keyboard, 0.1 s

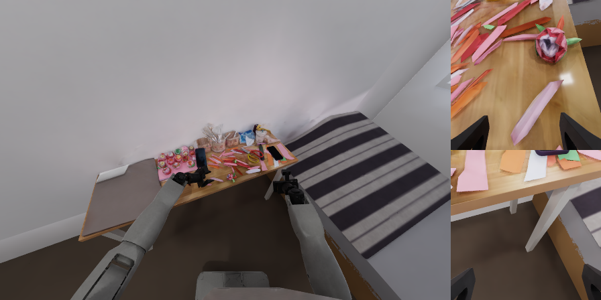R 357 739 428, 10 63 77, 99 -16 0, 89. L -89 739 467, 75 51 42, 37 20 -91, 59. Base. Camera 797, 0 73 69, 100 -1 0

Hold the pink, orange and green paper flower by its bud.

L> d4 f2 w4 i1 e4
